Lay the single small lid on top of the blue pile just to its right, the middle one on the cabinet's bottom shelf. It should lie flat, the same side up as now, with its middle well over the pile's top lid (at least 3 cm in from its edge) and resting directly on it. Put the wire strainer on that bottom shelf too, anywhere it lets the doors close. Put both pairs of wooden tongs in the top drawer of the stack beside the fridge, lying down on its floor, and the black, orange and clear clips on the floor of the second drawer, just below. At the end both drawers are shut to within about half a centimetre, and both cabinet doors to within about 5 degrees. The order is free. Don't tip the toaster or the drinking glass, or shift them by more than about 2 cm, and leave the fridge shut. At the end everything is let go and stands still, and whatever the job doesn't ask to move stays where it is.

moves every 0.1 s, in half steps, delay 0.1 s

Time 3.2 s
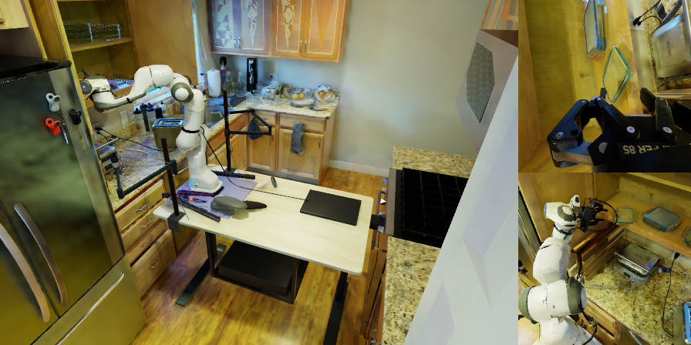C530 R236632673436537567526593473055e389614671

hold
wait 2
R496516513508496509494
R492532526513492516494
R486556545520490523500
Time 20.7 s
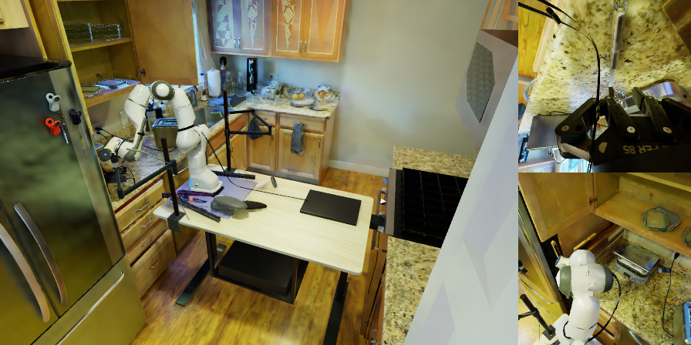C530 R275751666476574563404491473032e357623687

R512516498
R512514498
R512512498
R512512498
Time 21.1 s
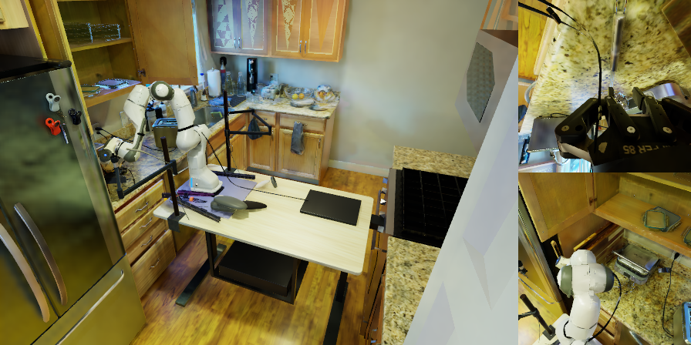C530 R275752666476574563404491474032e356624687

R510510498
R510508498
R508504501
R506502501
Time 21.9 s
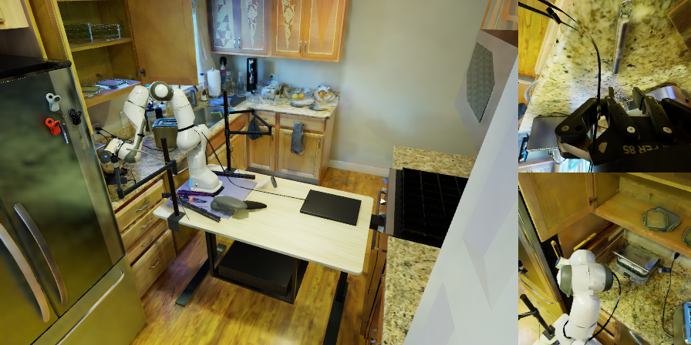C530 R276754666477574563404493473032e355624686

hold
hold
hold
hold
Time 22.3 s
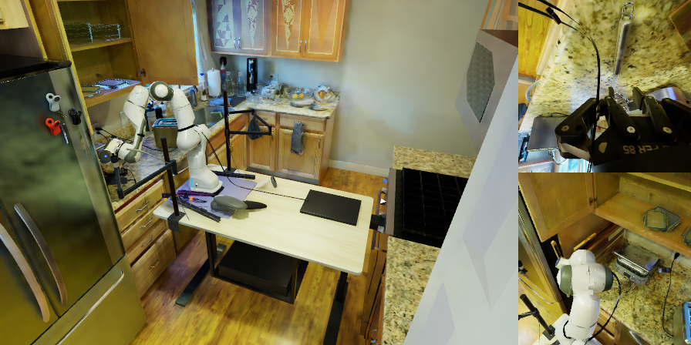C530 R277754666477574563404494473032e355624687

hold
R498516511
R495534517
R492552526
R487564529
R484570525
R485566519
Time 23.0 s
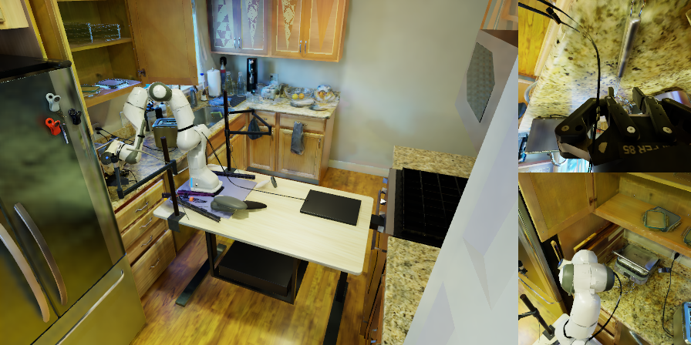C530 R277759670478574563404495472032e353626688

R486558513
R485540505499500506500
R482532501499500506500
R480528502499500506500
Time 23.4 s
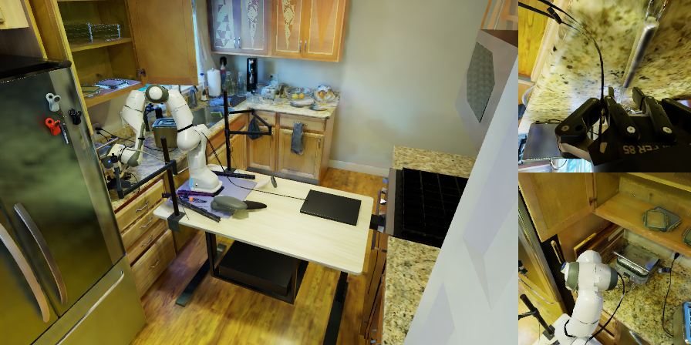C530 R277766673479575563404496472032e349629690

R480526502499500506500e477518494
R480528502499500506500e477518494
R480528504499502508500
R480528504501502508500
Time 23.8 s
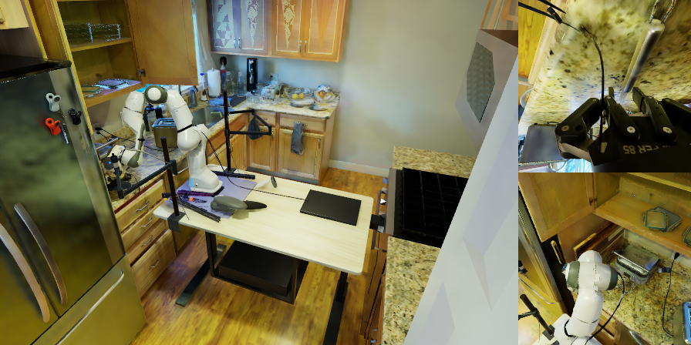C530 R277769674479575562404496472032e347630689

R482524501499502506500
R482522499
R484518499
R486516499499500506468
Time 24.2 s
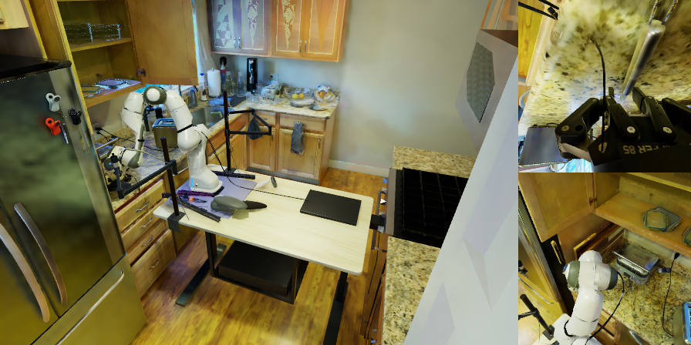C530 R276770674478575563404496472032e346631689

R485514497501500506468
R485512497501500506470
R489512498501502504479
R494512499500502502483
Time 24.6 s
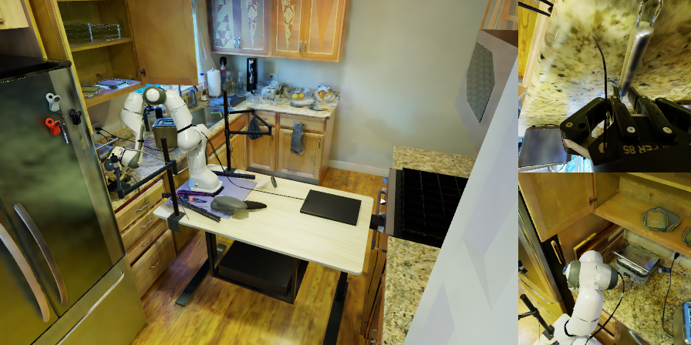C530 R275771674477574563404494471017e345632689

R498512500500502500483
R502512500500500500483
R504512499
R506512499
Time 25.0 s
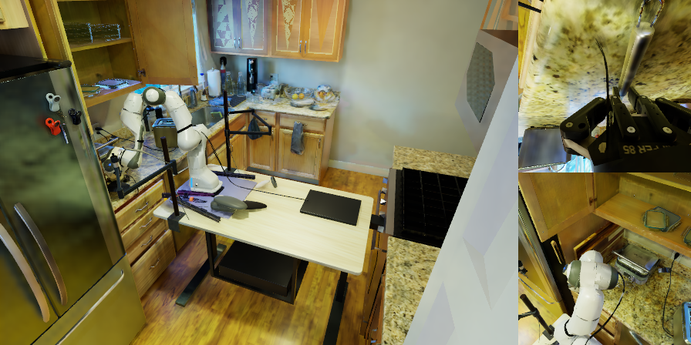C530 R273771674476574563404493472017e345632689

R508512501
R508512501
R508512501
R508512501
R508512501
R508512501
R508512501
R508512501
R508512501
R508512501
R506510499500500498514
R502510498500498498512
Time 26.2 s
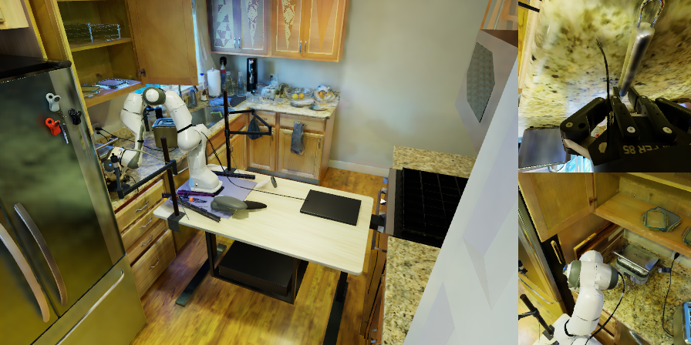C530 R273771674475574563405492471017e344632689

R500512498500498498512
R498512498500498498505
R496502499
R494494499
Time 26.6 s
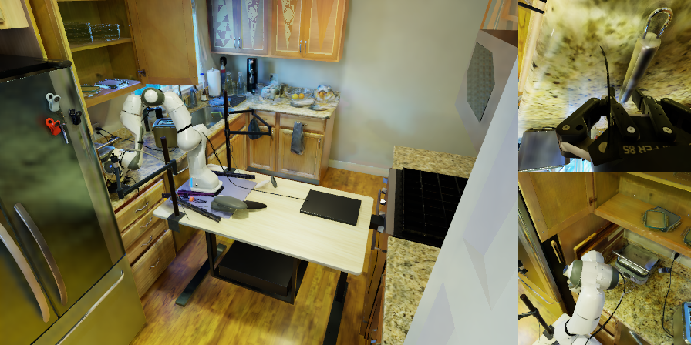C530 R274774674476574562405493471029e343634690

R496494501
R498494500
R498494500500498500471
R498494500500498500471
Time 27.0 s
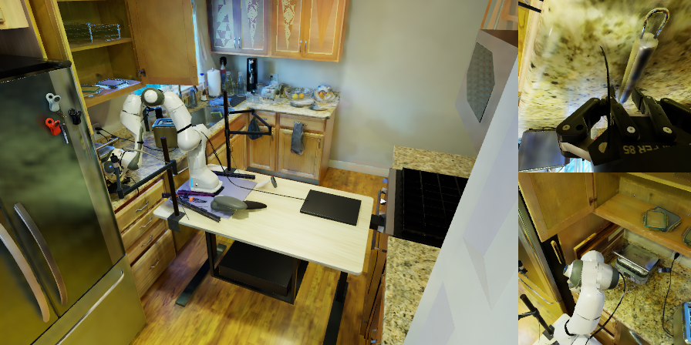C530 R273773674475574562405493471027e343634690

R498496500500498500474
R498496500500498500482
R500496500500498500482
R500496500500498500482
R500496500
R500496500
R500496502
R500496502
R500496502
R500496502
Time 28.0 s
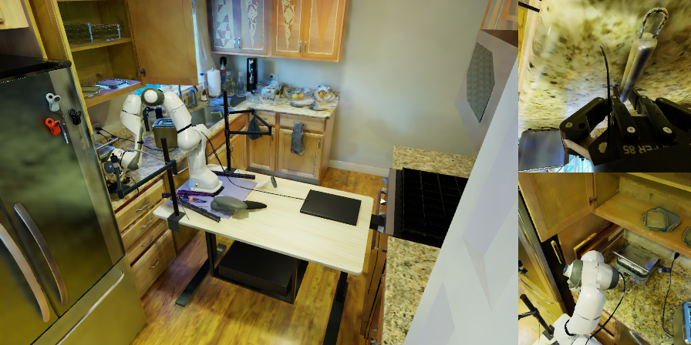C530 R273773673475574562405493470018e343634690

R500496502
R502496502
R502496502
R502496502
R503496504
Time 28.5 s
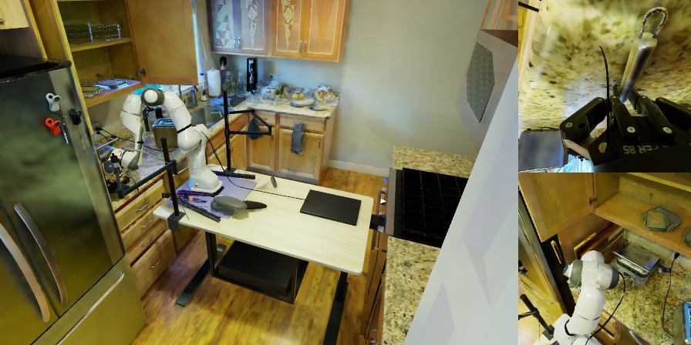C530 R273773673475574562405493470018e343634690

R503496504
R503496504
R503496504
R502496502
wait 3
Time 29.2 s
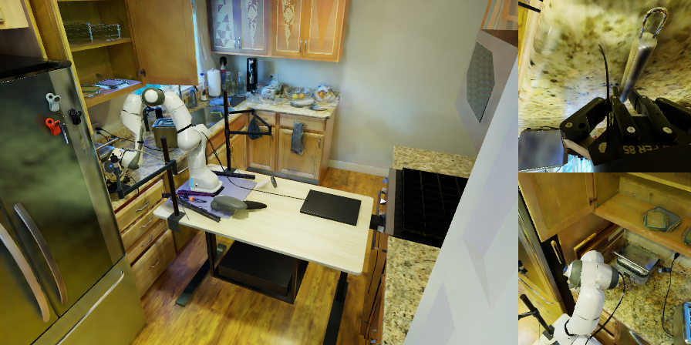C530 R273773674474574562405493469018e344633690

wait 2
R509478496
R517454493498502498490
R526432489
R532416486500502498490
R545396482504504499490
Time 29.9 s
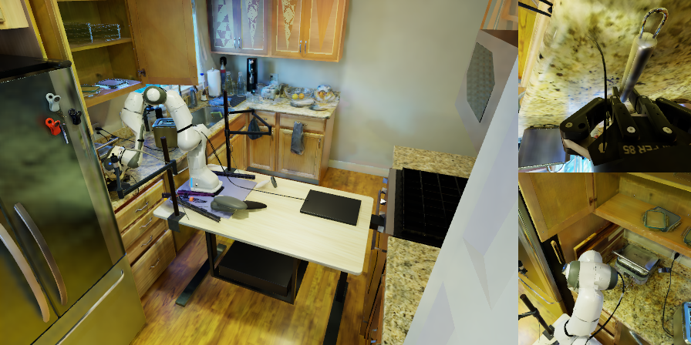C530 R275768672476575562405493471018e348630689

R557380478508504501490
R568364471514506501490
R576352472520508500490
R581344475525510502490
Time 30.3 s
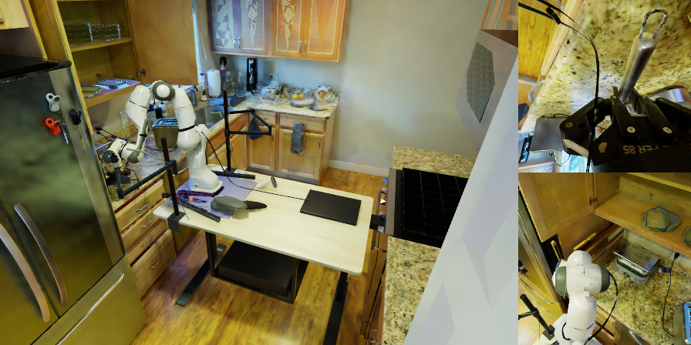C530 R282753667478574564404495474018e361621683

R579342476525510502490
R573350477523508502490
R567360478523508502490
R548400487516504501490
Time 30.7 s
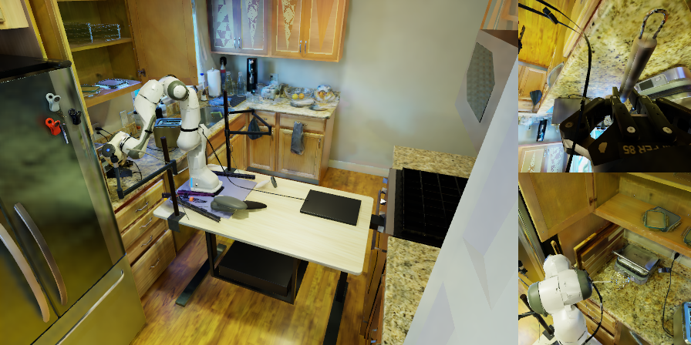C530 R293733662482568571402497478018e381615672

R530438495510502500490
R514470501506502499490e520498496
R507488505e495500507
R505496503503504495490
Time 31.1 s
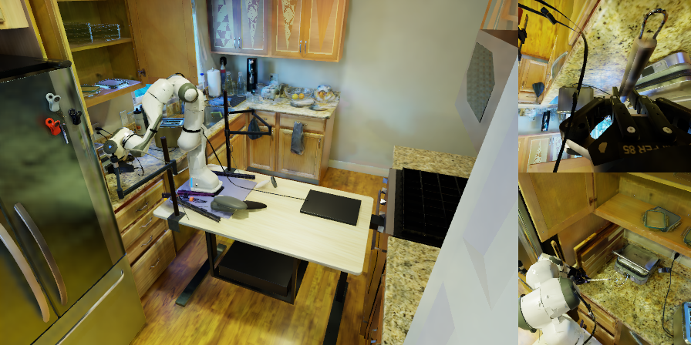C530 R297723661480563575402496478018e393614667

hold
hold
R497500492
R494500491
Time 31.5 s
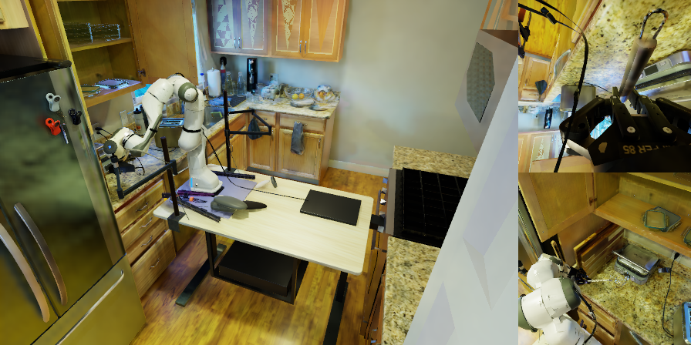C530 R298723662482562576402497480018e392614668

R493500493
R493500497
R496498501
R496498503
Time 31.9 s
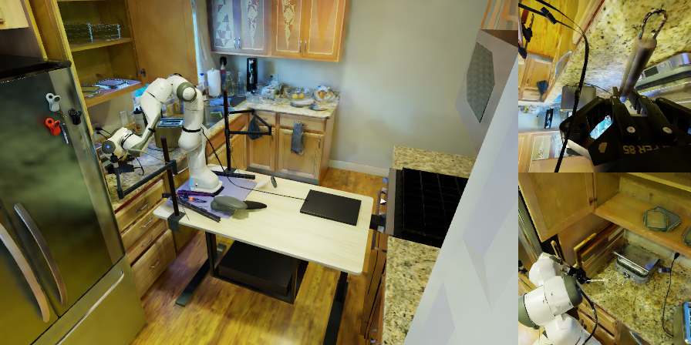C530 R298723661484563576402499480018e390614669

hold
hold
hold
hold
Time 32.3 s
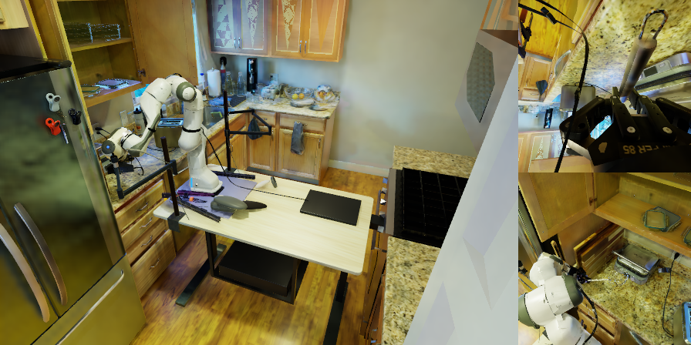C530 R297723661483563576402499480018e390614669

hold
R496462501500492500490
R492426501502486500490
R484380503502476498490
R482350501502470498490
R482332501501466496490
R482330501501462496490
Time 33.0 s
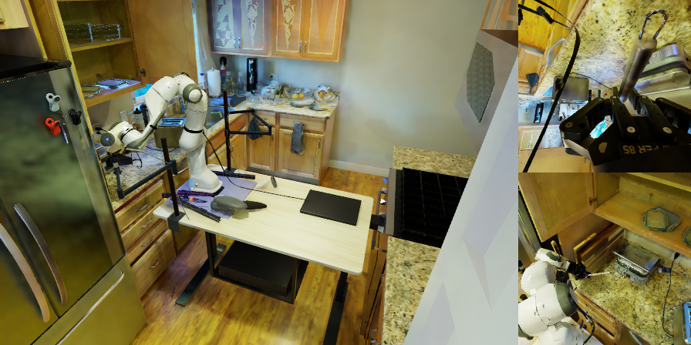C530 R294708662477561576404500471018e401614668

R480334504499462494490
R476342504499460494490
R471348507499460492490
R465352506498458490490
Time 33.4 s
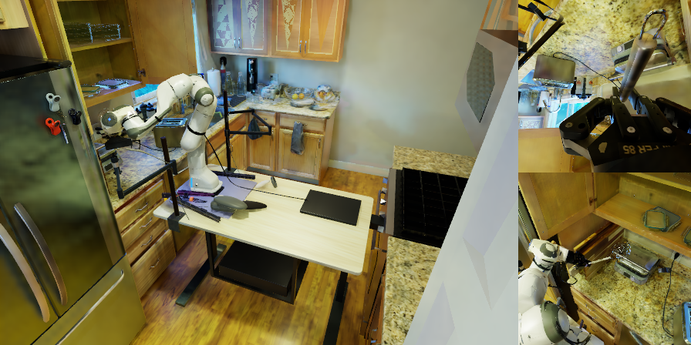C530 R290682663465559572411502455018e417616668

R457354508498456490490
R448356507498454490490
R439360511498452488490
R429362513500450488490
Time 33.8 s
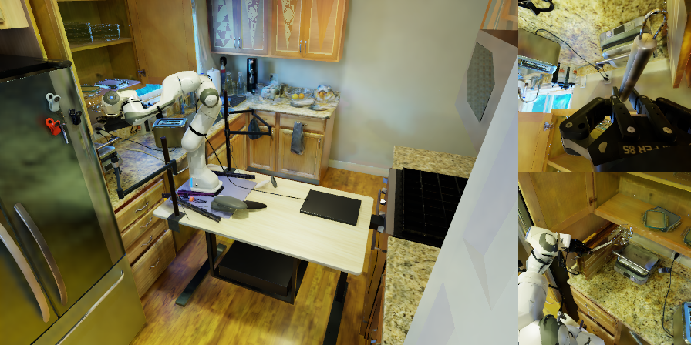C530 R284660665454561565421505439018e424618672

R412374518499446486490e477490520
R398384522497444484490
R392418523495448483490
R388446522495452483490
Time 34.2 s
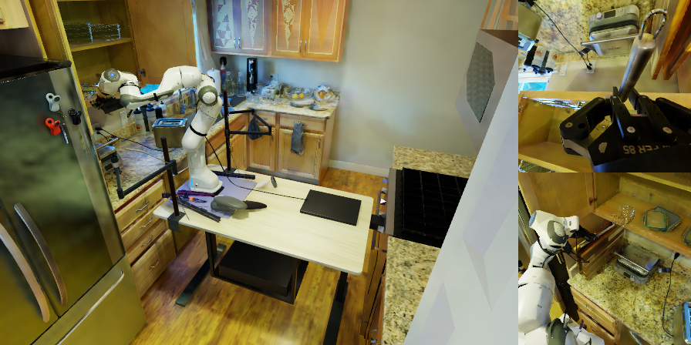C530 R276642669444562555436509424018e424617675

R387468518495456485490
R411484504496466489490
R412490506494466491490
R410490508494464491490
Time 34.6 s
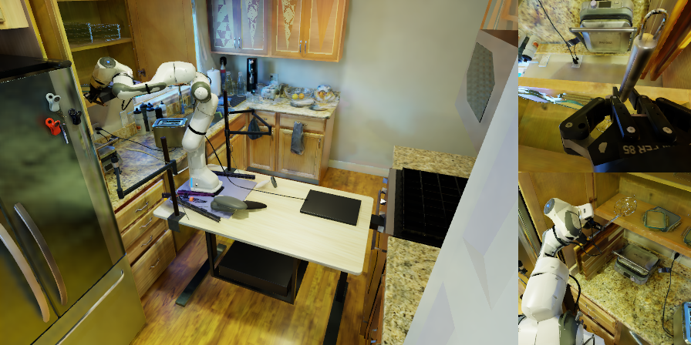C530 R262635676440568542453512413018e415614679

R401486516494462491490
R415486513497468492490
R409488516497468494490
R406490517497464496490
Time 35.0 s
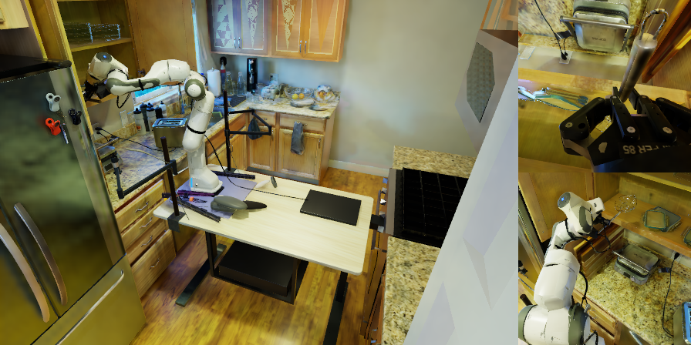C530 R252635680439572533466514407018e407613682

R396490521497460496490
R414488518498468498490
R411488522500466500490
R407488523500464500490
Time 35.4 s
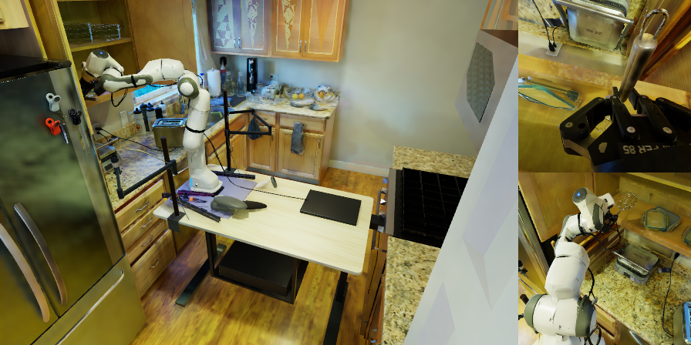C530 R241635685437574524480514403018e398612684

R397490529500460502490
R416488521501470504490
R411490526503468506490
R409492527503464508490
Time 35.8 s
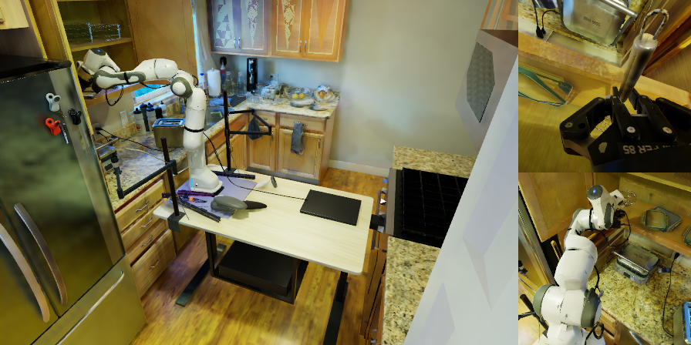C530 R231636690436575515495515401018e390613685

R404490532503462508490
R398492543506460509490
R393494548506460511490
R394494545506460511490
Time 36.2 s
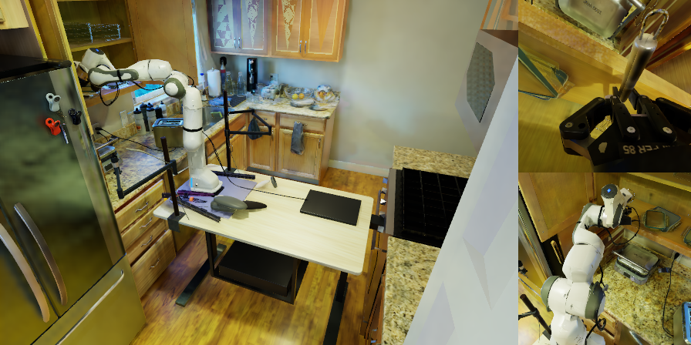C530 R222637695434575505512517402018e381614686

R398498545504462509490
R408500541502466510490
R419502535499470506490
R434504528497474505490
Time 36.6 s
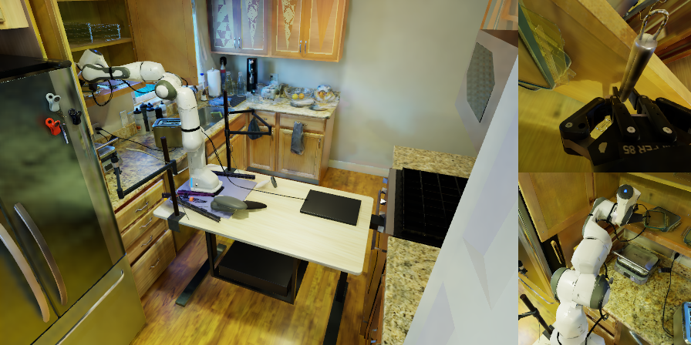C530 R212639700433574495527519406018e371617687

R447504522494476503490
R454502516492480503490
R466496512492486503490
R469494510492488503490
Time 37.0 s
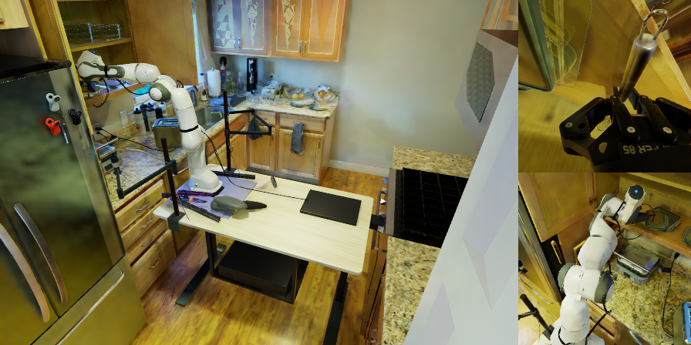C530 R205643703435575486539516409018e362621689

R473496507492488503490
R475498507490488502490
R475504509490488502490
R475508509490488502490
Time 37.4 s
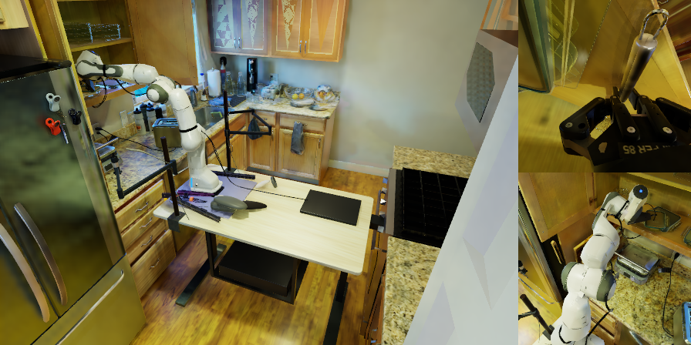C530 R203644703437575482542514411018e359622690

R479506508492490503490
R481502507494494503490
R485500507496496503490
R487496506496496503490
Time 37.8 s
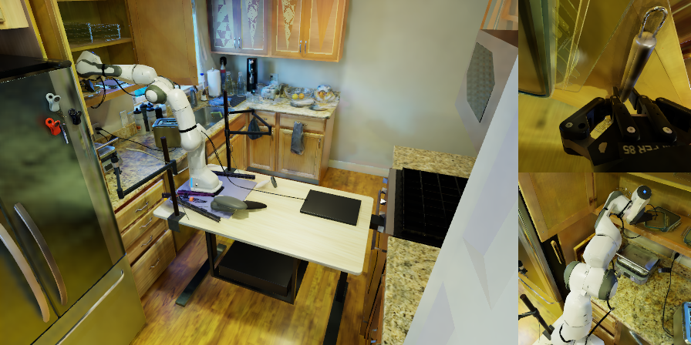C530 R202645703438575478546511412018e356624691

R489496508496496503516
R489496508496496503516
R490496510497498505516
R491496508496498503510
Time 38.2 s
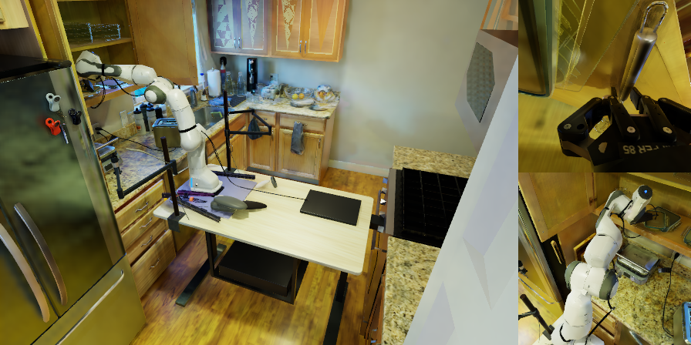C530 R201645704438575476547511412028e355625692

R494498503
hold
hold
hold
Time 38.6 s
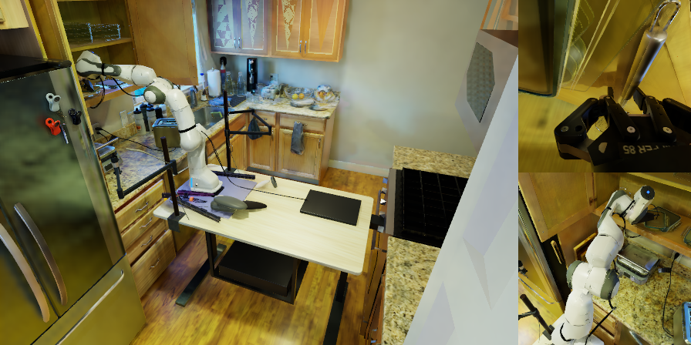C530 R200645705438574475547510412034e354626692

hold
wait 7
R511474504
R518448507500502500500
R535430514497510505482
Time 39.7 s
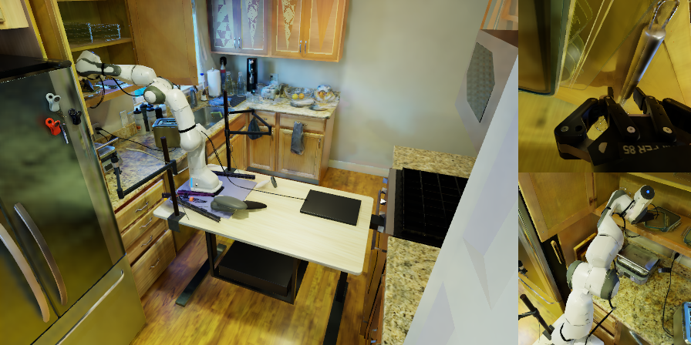C530 R200644704438574474548510413034e354625692

R548424520494520509482
R564444519488532514484
R575468519485542519494
R584494515482548522500
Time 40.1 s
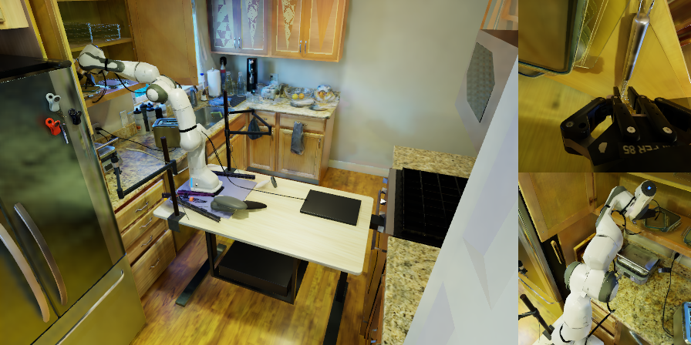C530 R203634706433570476543510410015e358623692

R593510510482550522500
R599518507482550522500
R605520507484550521500
R607522509485550521500
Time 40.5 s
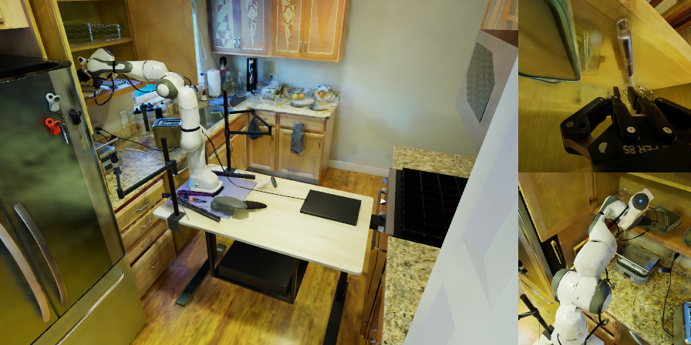C530 R212630711420558489517504401015e375616689

R610522511487550521500
R611522517492552522500
R612524522494552521500
R613528530500552522500
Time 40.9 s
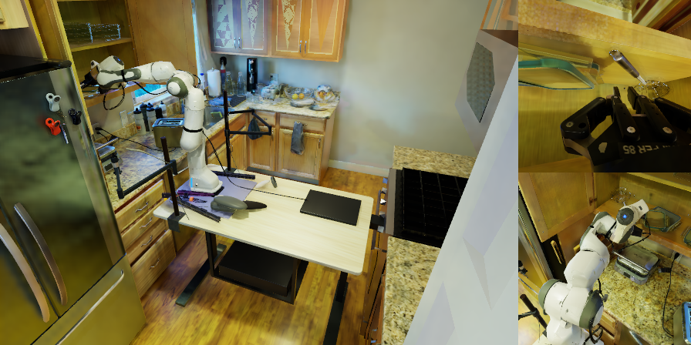C530 R223631714413550507491498400015e390613685

R616530534504552522500
R591526522507536515500
R588530527510536512500
R587528531512538512500
